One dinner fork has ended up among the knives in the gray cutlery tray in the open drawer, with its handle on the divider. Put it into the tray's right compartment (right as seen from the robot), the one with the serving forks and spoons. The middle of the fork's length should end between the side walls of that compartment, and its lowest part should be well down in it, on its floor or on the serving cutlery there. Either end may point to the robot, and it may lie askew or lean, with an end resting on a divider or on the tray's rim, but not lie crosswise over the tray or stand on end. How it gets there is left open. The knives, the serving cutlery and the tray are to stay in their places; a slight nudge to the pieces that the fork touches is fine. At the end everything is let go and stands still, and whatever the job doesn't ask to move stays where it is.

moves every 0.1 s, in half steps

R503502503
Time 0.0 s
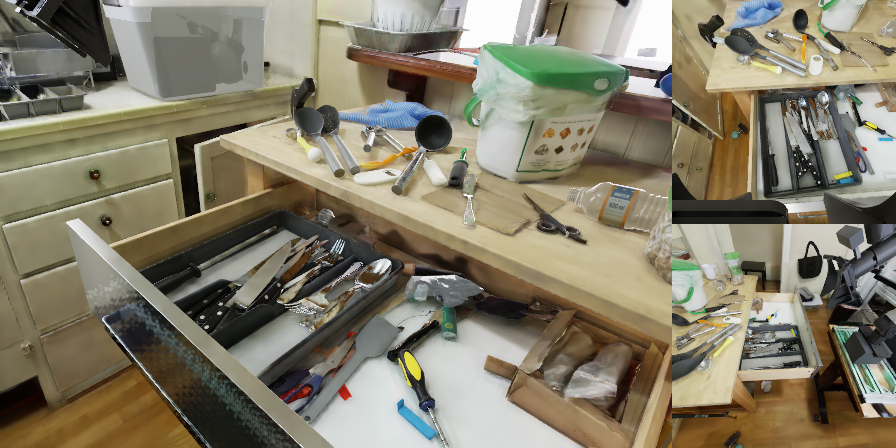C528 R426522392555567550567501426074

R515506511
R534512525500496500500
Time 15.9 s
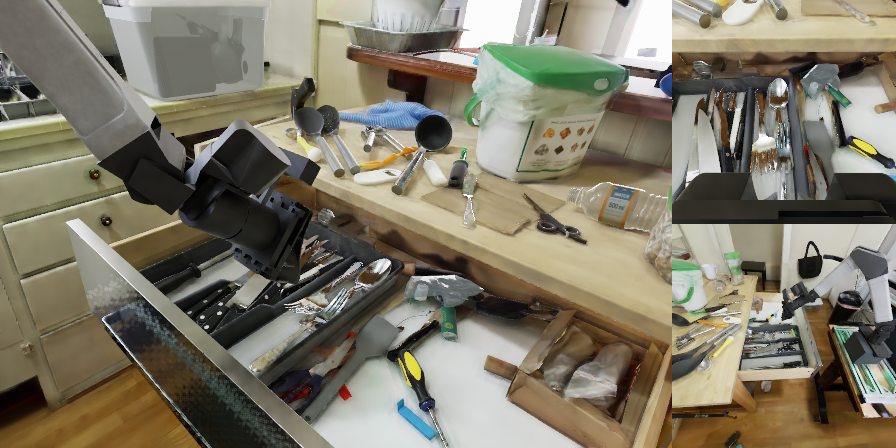C528 R487590377555562556572500430021

hold
hold
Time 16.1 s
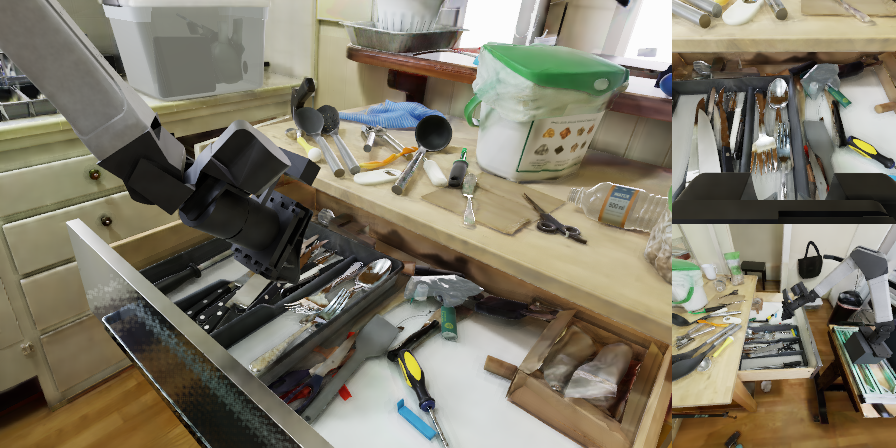C528 R487590377555562556572500430021

hold
hold
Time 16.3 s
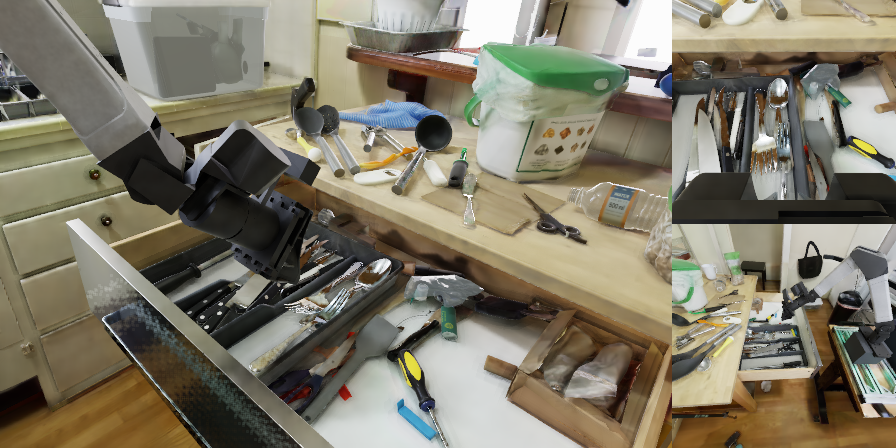C528 R487590377555562556572500430021

done
